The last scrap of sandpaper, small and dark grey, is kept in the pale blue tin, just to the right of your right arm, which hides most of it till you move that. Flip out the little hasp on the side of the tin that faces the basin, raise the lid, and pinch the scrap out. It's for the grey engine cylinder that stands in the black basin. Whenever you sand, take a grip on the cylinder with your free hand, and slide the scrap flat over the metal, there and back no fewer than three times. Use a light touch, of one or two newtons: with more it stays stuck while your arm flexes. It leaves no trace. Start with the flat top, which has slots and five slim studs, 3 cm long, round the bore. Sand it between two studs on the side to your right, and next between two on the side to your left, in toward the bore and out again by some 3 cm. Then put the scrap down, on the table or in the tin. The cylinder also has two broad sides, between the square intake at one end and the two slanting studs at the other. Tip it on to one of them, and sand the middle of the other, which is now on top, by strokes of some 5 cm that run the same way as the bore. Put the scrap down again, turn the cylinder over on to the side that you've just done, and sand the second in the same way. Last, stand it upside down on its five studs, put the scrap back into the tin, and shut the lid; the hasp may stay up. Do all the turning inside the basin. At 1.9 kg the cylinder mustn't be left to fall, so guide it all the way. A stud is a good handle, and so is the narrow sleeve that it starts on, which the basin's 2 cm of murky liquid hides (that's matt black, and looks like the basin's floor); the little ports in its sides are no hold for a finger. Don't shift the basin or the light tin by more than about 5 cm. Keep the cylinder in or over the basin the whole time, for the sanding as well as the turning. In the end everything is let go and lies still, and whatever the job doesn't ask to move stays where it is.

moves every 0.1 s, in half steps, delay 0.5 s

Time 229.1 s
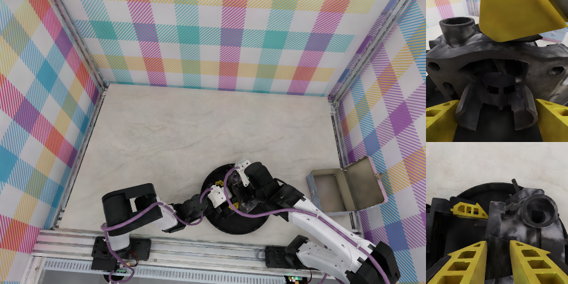C561 R527718324461579548583509554022 L524733322579537549551505414075

R556512524504494497500
R546512517504492499500
R537512511504490499500
R509512494502490500500
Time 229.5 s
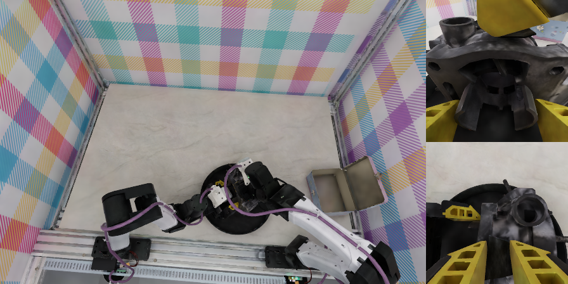C561 R531719327464579551587508548022 L524733322579537549551505414075

R486512482502490500500
R466510472502492500500
R457510466
R459508467
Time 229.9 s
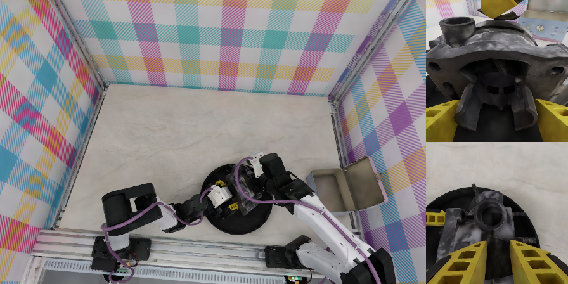C561 R539719332466579552589508545022 L524733322579537549551505414075

R468508472504508497500
R478506480506512497500
R485506487506512497500
R511506506506514497500
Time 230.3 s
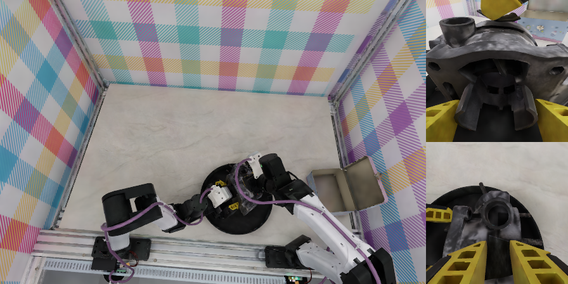C561 R536718330463579549585509551022 L524733322579537549551505414075

R535508522504514497500
R553508532504512497500
R562510537504508497500
R561510531
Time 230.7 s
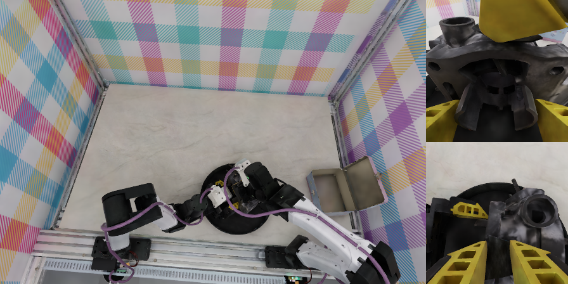C561 R527718324461579548583509554022 L524733322579537549551505414075

R556512524504494499500
R546512517504492499500
R537512511504490499500
R509510496504488499500
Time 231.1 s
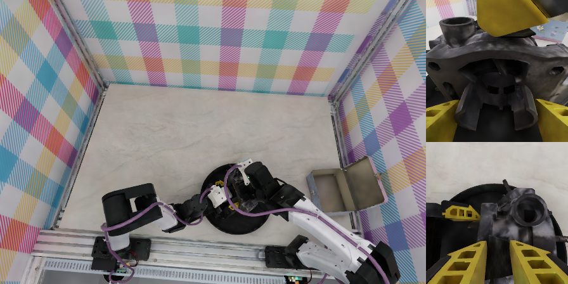C561 R531718327465579551587508548022 L524733322579537549551505414075

R489510486502490500500
R482510481502492500500
R482510481
R489510484
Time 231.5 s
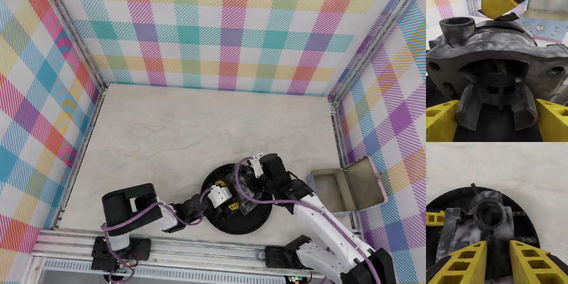C561 R539719332467579552589508545022 L524733322579537549551505414075

R493510487
R496508489
R498508490504506497500
R498508490504506497500
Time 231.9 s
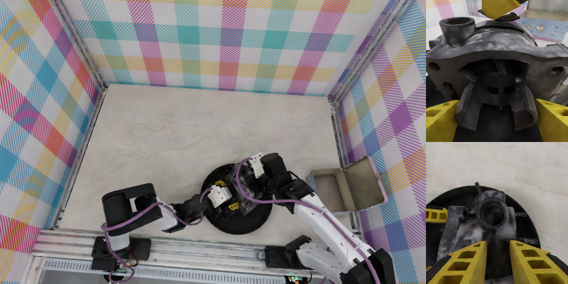C561 R538719331464579550586508550022 L524733322579537549551505414075

R503508495504506497500
R510508498504508497500
R515508501506508497500
R513508502506506497500
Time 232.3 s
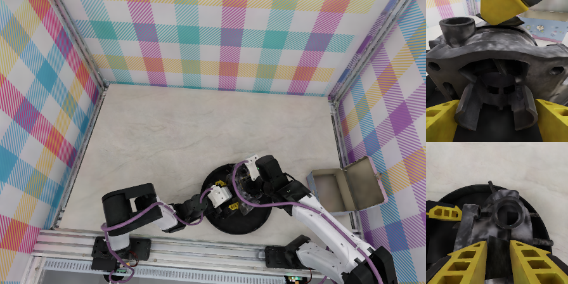C561 R534719329462579549585509552022 L524733322579537549551505414075

R513508502506504497500
R512508500504504497500
R510506500
R506502501
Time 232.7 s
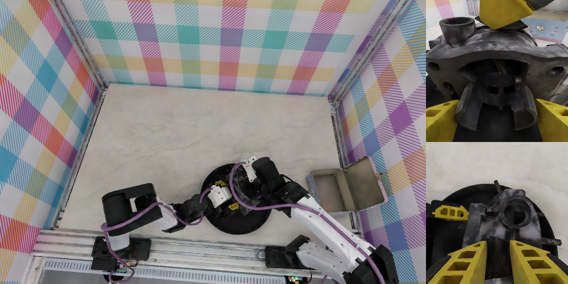C561 R533719328462579549585509551022 L524733322579537549551505414075

R504502501
hold
hold
hold
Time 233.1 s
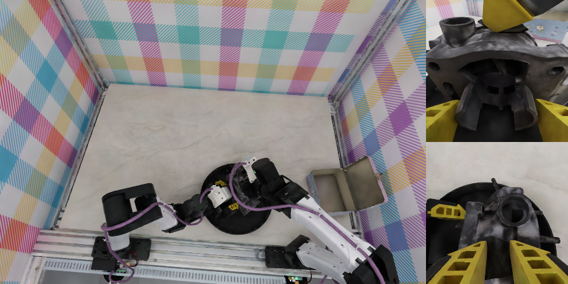C561 R534719328464579550586508550022 L524733322579537549551505414075

hold
hold
R504498501500504500500
R506496501500506498500
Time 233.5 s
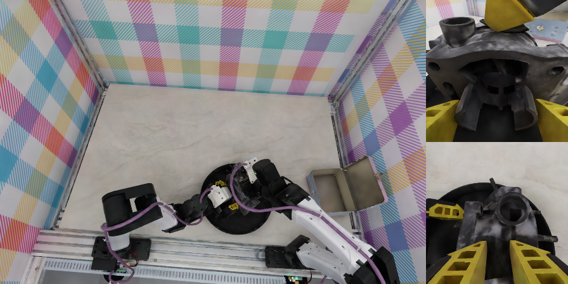C561 R534720328464578551586507550022 L524733322579537549551505414075

R500484502502510500500
R492472500502508502500
R480470494
R478468492501500504500
R476466494501496504500
R478468494501496504500
R478470494501494504500
R476474492501494504500
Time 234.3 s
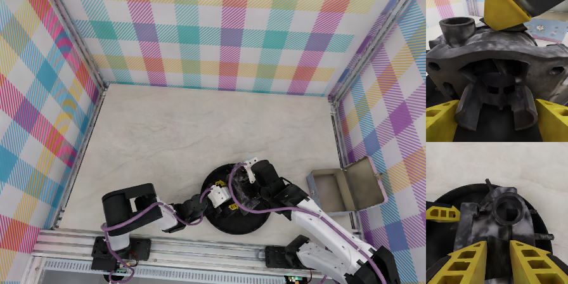C561 R534719328467578553588505547022 L524733322579537549551505414075

R480474494
R485474497
R490474500
R490476502
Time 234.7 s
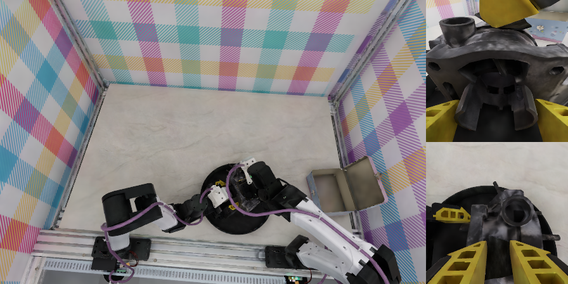C561 R532718327466577553588505547022 L524733322579537549551505414075

R490476502
R490476502
R492482500
R495494497
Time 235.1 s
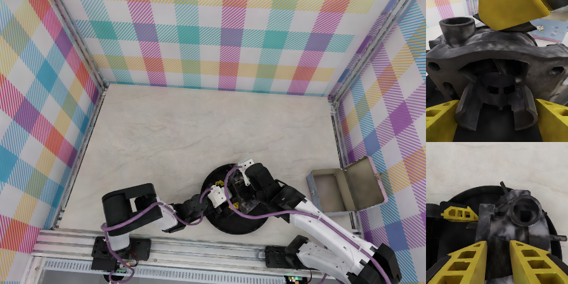C561 R530718326465577553587505549022 L524733322579537549551505414075

R499504494
R497502496
hold
R496500499
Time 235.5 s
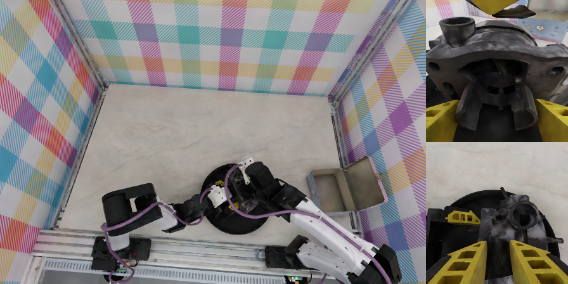C561 R529715327464576554587506549022 L524733322579537549551505414075

R496502499
R496502499
hold
hold
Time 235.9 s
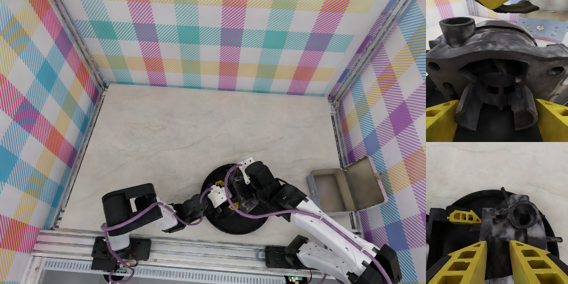C561 R529714326465577554587506549022 L524733322579537549551505414075

R492502500
R486502501503502504500
R485508497502500502500
R489514496500500502500
R494514503
R500516508504502499500
R501520506
R505526503502502498500
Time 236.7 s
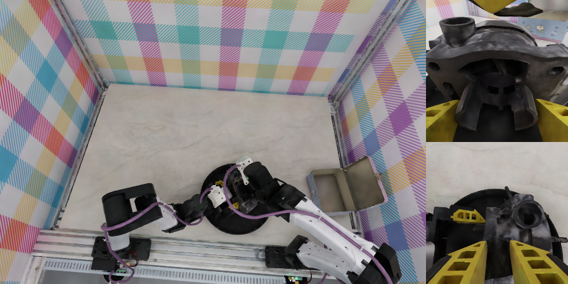C561 R528715325464577552586507550022 L524733322579537549551505414075

R508530500501500496500
R508528500503498493500
R521528504504492489500
R536530509505488485500
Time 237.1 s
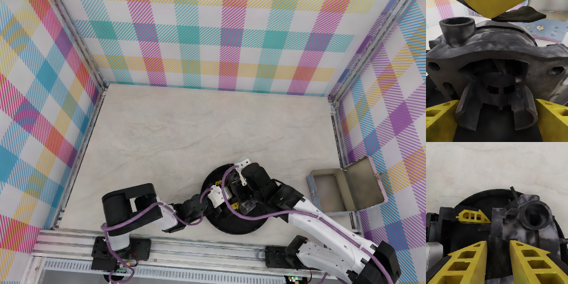C561 R526715325462577552586508550022 L524733322579537549551505414075

R550530517503488485500
R560528525502492489500
R558522525503492493500
R555520522503490495500
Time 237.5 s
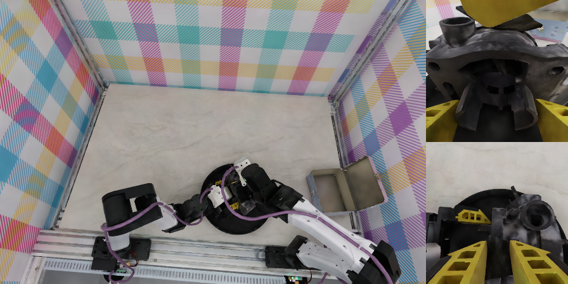C561 R526716325462577552586508551022 L524733322579537549551505414075

R546516517499500504500
R540512515494510511500
R510510498493512516500
R487510484492514514500
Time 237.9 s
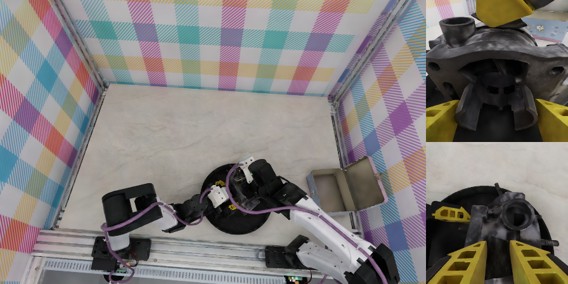C561 R533718329466578552586503552022 L524733322579537549551505414075

R466510474494510511500
R457510468497508507500
R462506471500508502500
R466504474502512500500
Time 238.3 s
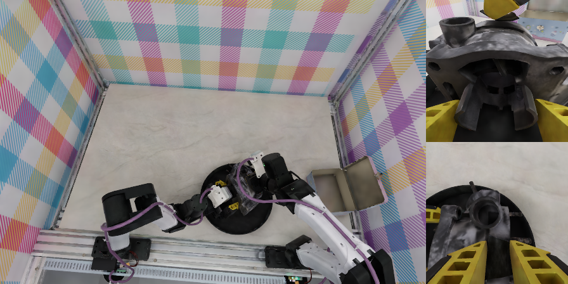C561 R540719333466579552588506548022 L524733322579537549551505414075

R476504482509504492500
R483502487513494485500
R505504503515488483500
R530506521515488481500
